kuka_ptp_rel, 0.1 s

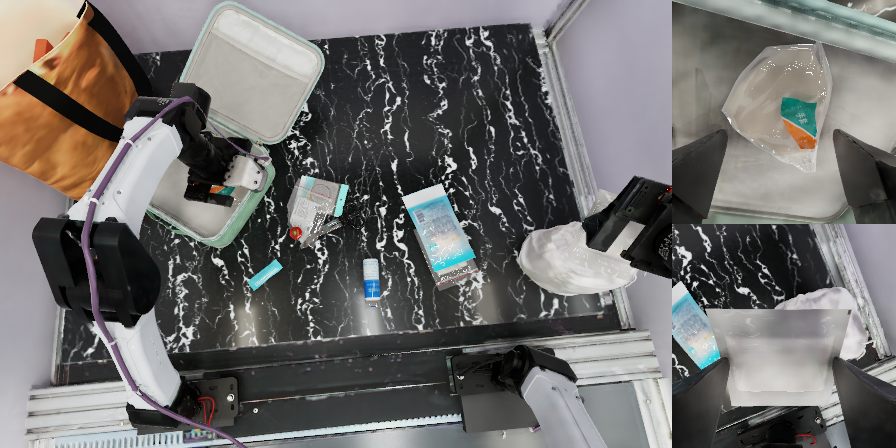R joints -26 58 73 -64 -1 -1, 214 -403 272, 61 -26 -75, -40 -92 0, 85. L joints -10 133 109 -70 15 100, 432 227 33, -10 -24 -97, -94 33 2, 87. Camera 146 3 768, 22 -2 -97, -9 -100 0

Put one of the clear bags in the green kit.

R: GRIP(78.9)
L: PTP_REL {A1 0.01, A2 0.00, A3 3.68, A4 -3.63, A5 0.01, A6 0.02}
L: GRIP(87.0)
